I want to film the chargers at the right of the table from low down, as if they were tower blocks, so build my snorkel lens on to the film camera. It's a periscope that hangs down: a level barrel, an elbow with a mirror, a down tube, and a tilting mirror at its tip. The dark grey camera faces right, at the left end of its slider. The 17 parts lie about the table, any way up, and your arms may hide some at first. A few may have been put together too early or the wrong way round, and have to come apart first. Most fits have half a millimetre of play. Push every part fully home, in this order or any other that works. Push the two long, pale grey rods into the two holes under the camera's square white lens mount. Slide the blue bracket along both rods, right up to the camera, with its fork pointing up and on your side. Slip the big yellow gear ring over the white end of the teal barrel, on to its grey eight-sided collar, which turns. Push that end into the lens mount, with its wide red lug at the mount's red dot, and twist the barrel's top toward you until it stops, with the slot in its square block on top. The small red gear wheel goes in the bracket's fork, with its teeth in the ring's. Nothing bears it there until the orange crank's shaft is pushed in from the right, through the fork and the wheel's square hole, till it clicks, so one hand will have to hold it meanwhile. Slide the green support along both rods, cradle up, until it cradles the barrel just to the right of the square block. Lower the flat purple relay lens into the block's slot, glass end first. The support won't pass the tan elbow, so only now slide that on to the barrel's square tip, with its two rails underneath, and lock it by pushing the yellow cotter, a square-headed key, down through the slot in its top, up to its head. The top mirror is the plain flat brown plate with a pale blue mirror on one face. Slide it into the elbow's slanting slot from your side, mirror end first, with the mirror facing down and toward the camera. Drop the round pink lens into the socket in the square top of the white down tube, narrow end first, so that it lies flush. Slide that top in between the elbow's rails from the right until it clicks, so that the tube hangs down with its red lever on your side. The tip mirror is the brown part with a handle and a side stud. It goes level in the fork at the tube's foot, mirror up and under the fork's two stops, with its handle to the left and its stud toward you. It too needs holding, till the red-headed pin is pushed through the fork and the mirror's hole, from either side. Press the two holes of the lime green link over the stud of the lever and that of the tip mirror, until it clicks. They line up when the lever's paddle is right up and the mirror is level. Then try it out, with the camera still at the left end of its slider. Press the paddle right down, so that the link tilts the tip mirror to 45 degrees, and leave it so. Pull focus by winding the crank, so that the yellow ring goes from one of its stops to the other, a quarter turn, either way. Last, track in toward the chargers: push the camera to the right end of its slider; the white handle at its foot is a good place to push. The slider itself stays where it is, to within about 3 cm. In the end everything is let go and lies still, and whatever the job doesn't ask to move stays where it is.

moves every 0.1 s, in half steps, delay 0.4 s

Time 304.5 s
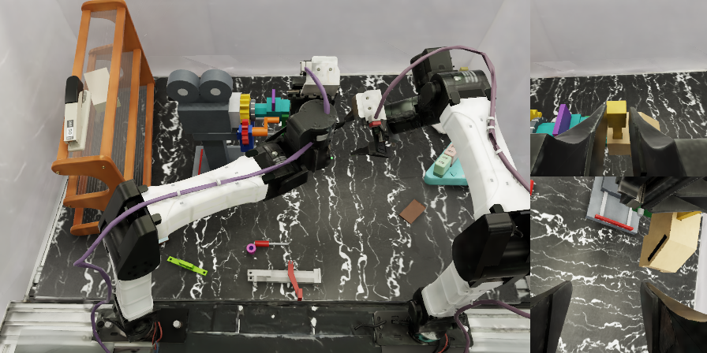C559 R536666374416553511487460591067 L515648392501500600600503499018

L498552502495500507490
L496552502495500507490
L496554502495500507490
L496554502495500509490
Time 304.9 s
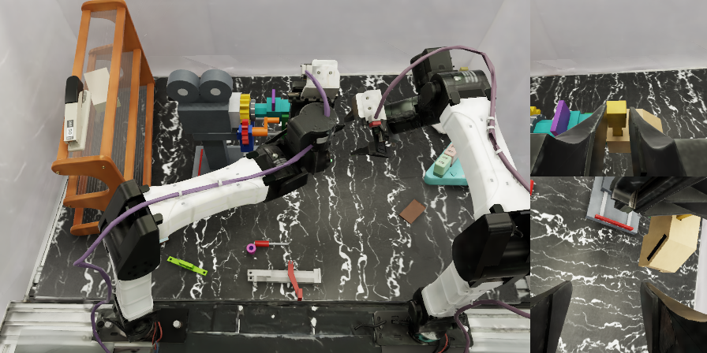C559 R536666374416553511487460591067 L515650392501501600600504499018

L496556502495500509490
L496560502493500509490
L496556502493500509490
L496560502493500509490
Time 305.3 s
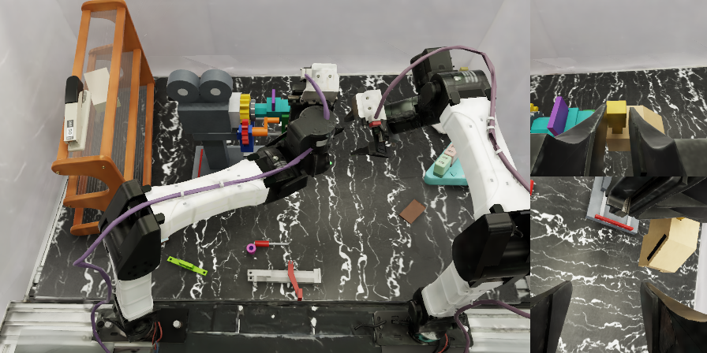C559 R536666374416553511487460591067 L515652392501501600600504499018

L496564502493500509490
L496562502493500509490
L496558502493500511490
L496554502493500511490
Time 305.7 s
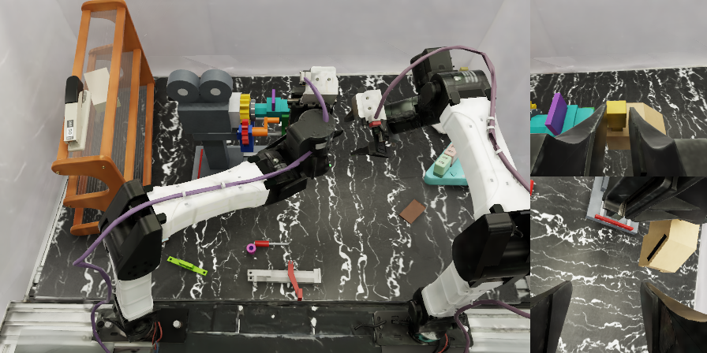C559 R536666374416553511487460591067 L515653392500500600600504500018

L496552502493500511490
L498550502493500511490
L496550502493500511490
L498546502493500511490
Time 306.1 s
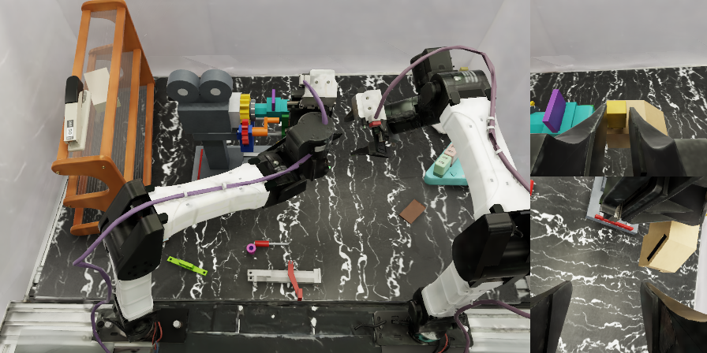C559 R536666374416553511487460591067 L515655392500500600600503500018

L498536502493500509490
L498536500493500511490
L500500500500500500490
hold
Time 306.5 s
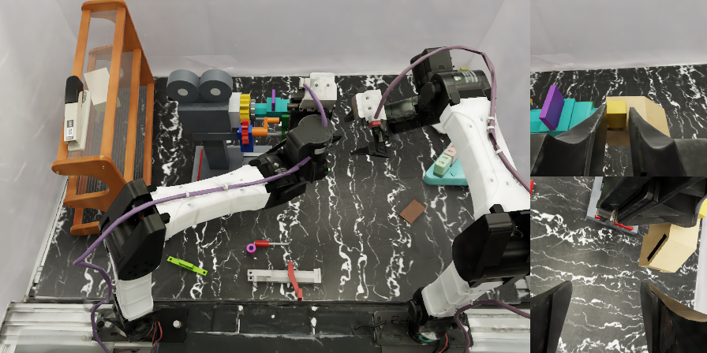C559 R536666374416553511487460591067 L515657392500500600600503500018

hold
hold
L498508502498500504526
L498516500497500506526
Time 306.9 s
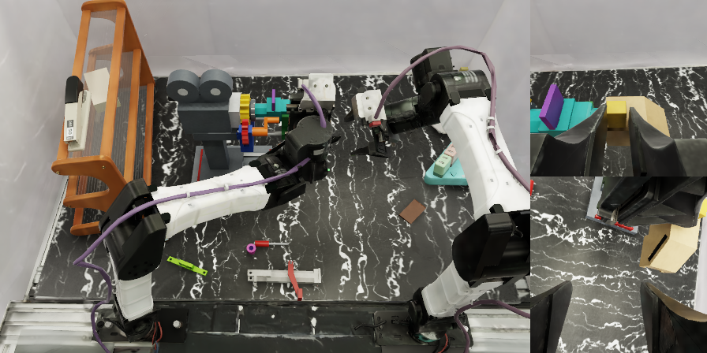C559 R536666374416553511487460591067 L515657392500499600600502500018

L498504500498500502524
L500474500503500494500
L500472484503500494500
L501472470503500494500
L500466444503500494500
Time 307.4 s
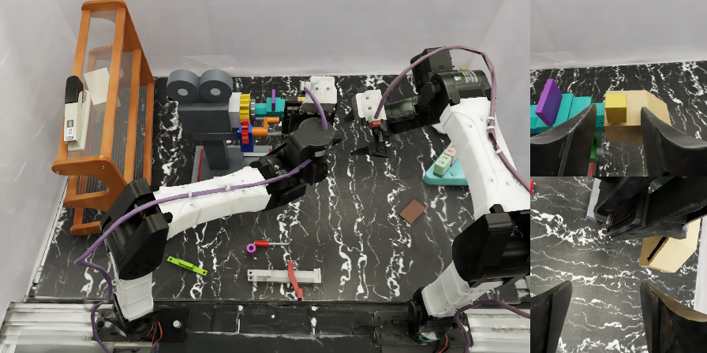C559 R536666374416553511487460591067 L515659392500501600600505500041

L499462416503502494500
L497462424504502496500
L493476434494510503506
L484480451490514503506
L480486448483522508500
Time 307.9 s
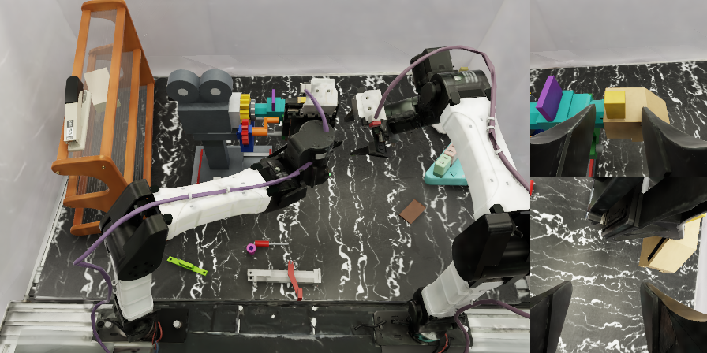C559 R536666374416553511487460591067 L515659389500501600600505500042

L488490443481528508500
L499496436477534509500
L505508433475538511500
L505516433473538513500
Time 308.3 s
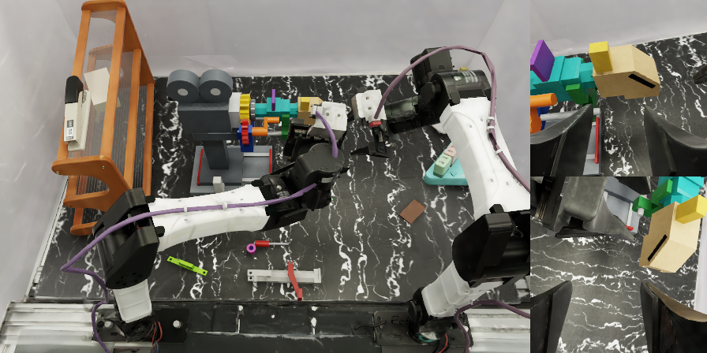C559 R536666374416553511487460591067 L516665379506508600599515493047

L505516435473538513500
L507512435473538511500
L508510433473538511500
L508508433473538511500
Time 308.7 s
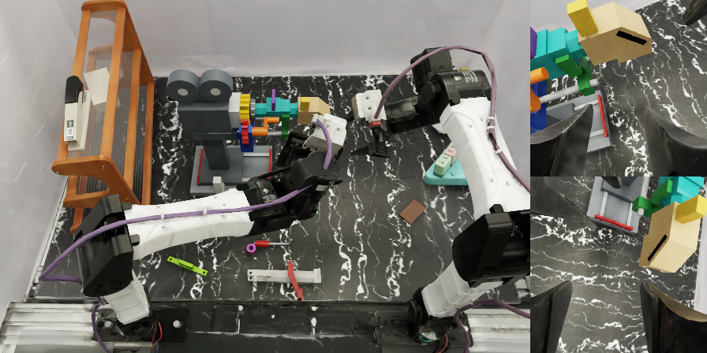C559 R536666374416553511487460591067 L515671371519523595594525475048

L510508432473538511500
L510506432473538511500
L513504434473540511500
L515500434475540511500
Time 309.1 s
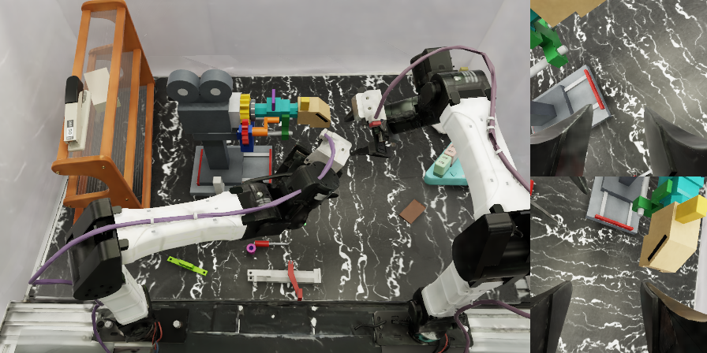C559 R536666374416553511487460591067 L515681363530543586583533455048

L519498435475542511500
L523496437477542511500
L527498439477542511500
L531500440477542511500
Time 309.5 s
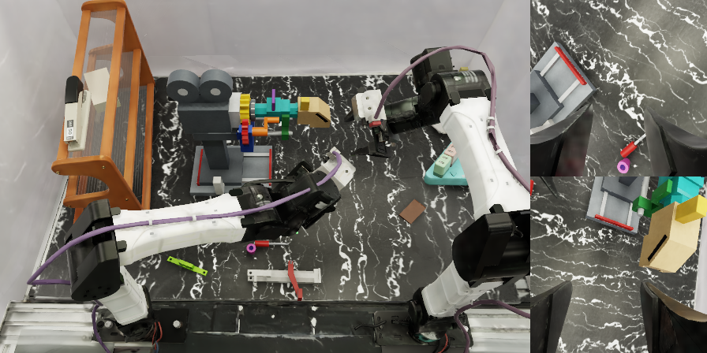C559 R536666374416553511487460591067 L514691354535562571569534436048

L534504442475542511500
L532506442475542511500
L534506442475542511500
L533504440475542511500
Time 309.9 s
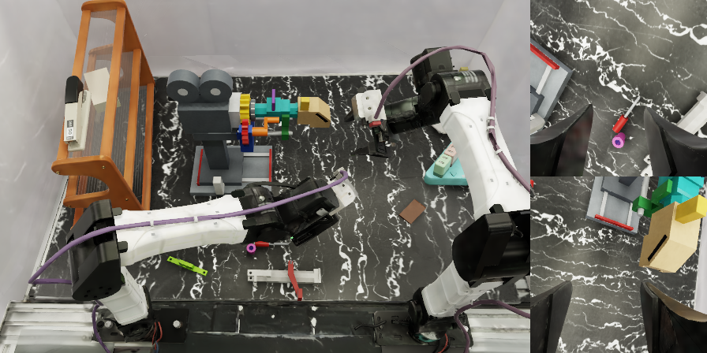C559 R536666374416553511487460591067 L513698344536577553552530420048

L535506440475544511500
L534504444477542509500
L531500450479538506500
L532492458482532502500
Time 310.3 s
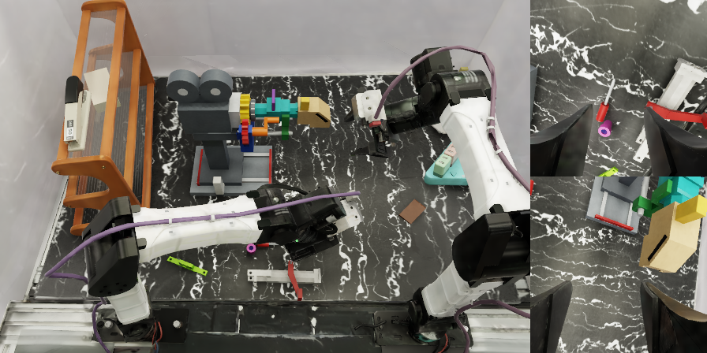C559 R536666374416553511487460591067 L513705336533588535536523410048

L533480472489524495500
L534476478491520491500
L534474482493520491500
L536474484495518491500
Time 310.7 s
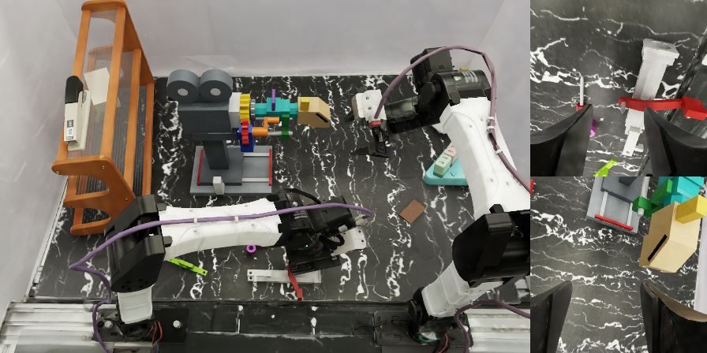C559 R536666374416553511487460591067 L513713327523596515516511402048

L539476486495518491500
L536478484495516491500
L536476484495516491500
L537476486495516491500
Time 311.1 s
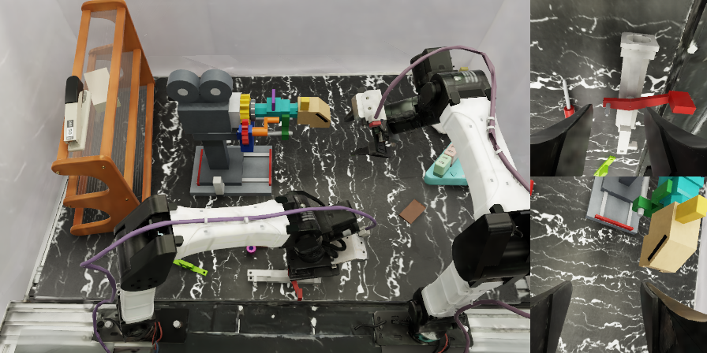C559 R536666374416553511487460591067 L512716324519598506508505400048

L537472490497514488500
L538470494500510486500
L536466496502508484500
L536466498502508484500
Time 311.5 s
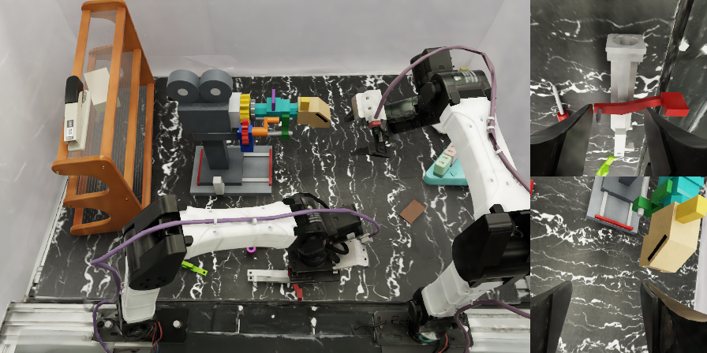C559 R536666374416553511487460591067 L513718321516599501503501400048

L536464500502508484500
L536464500502506484500
L532468500502506484500
L522478500503504488500
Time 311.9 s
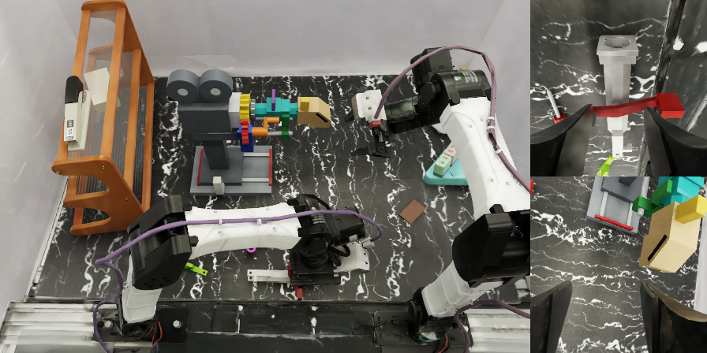C559 R536666374416553511487460591067 L513719320514599499501499400048

L512486501501502492500
L510488503503500494500
L508488503501500494500
L508488503501500494500
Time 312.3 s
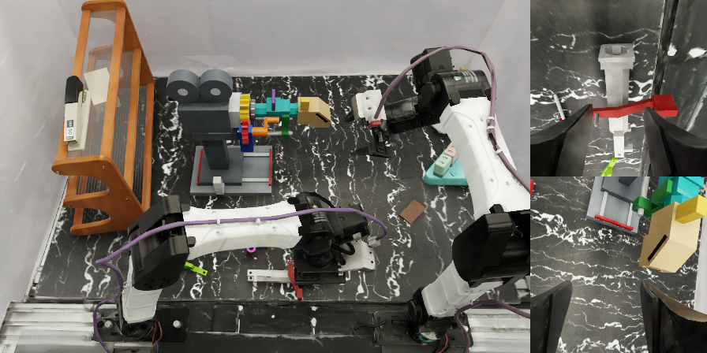C559 R536666374416553511487460591067 L516716320518598499498499400048

L506490503
L504490504
L502492502
hold
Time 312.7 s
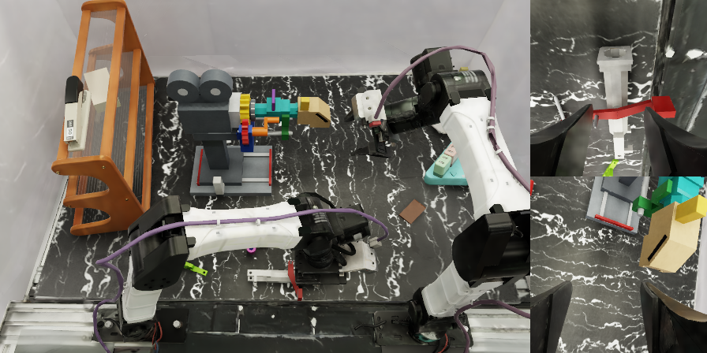C559 R536666374416553511487460591067 L516716320519598499497499400048

hold
hold
L498504500
hold
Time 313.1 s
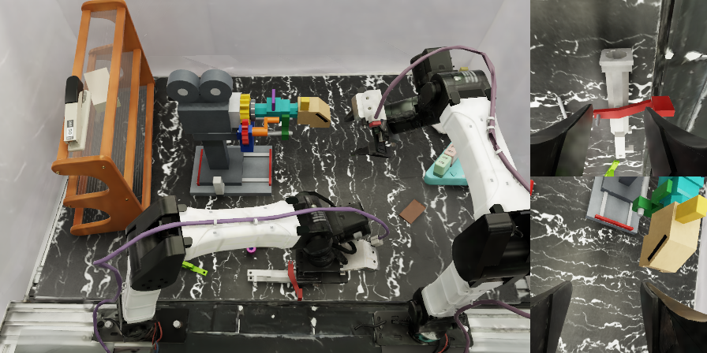C559 R536666374416553511487460591067 L517714320521598499497500400048

L498502500
L498504500
L498502500
L498504500
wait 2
L498514500500498502491
L498526500500498502491
L498538500500498502493
L494550499
L490558497
L492558497501496506500
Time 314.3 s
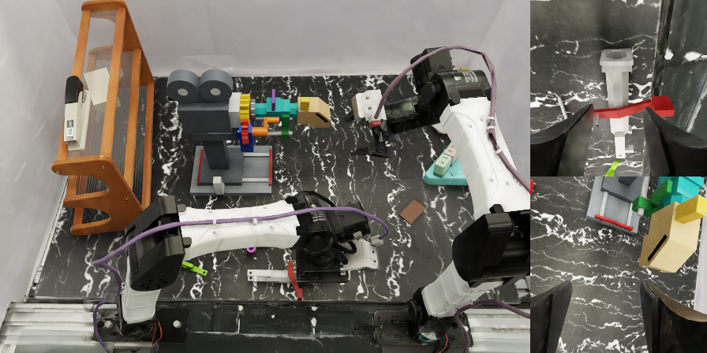C559 R536666374416553511487460591067 L518714320522598499497500400046

L494552499
L492550499499496506500
L490550497499496508500
L487554495499496508500
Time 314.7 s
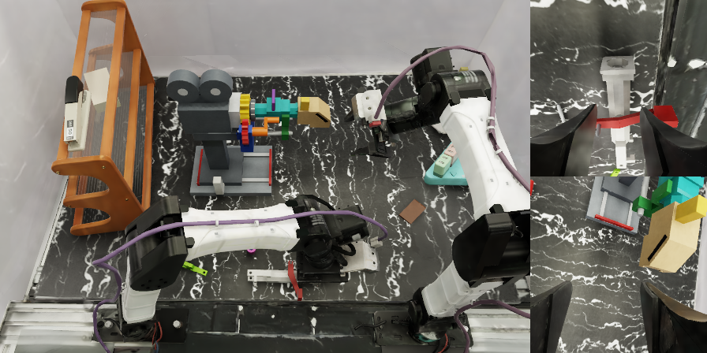C559 R536666374416553511487460591067 L518718320524597500497501400040

L485556496499496510500
L485556496499496510500
L487554495499496510500
L485550496499496510500
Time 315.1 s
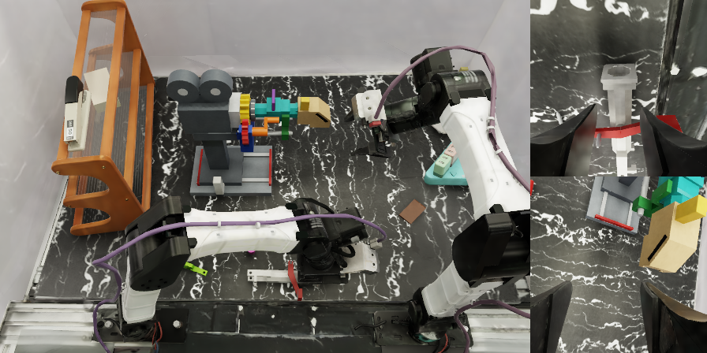C559 R536666374416553511487460591067 L519720320526597500497501400040

L483544496497496512500
L483540496497496512500
L483538494497496512500
L483538494497496512500
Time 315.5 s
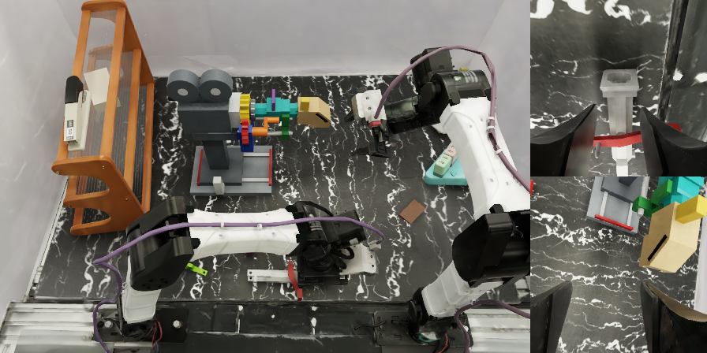C559 R536666374416553511487460591067 L520722321526596501497501400040

L483536496497496512500
L483534496499496510500
L485522496499498508500
L492508497
